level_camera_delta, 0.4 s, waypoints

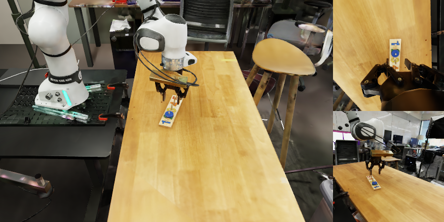R 24 638 795, -2 100 -1, -95 -2 32, 60. Camera 731, 0 66 75, 100 -1 0

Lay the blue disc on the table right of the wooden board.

R508501497500498498499
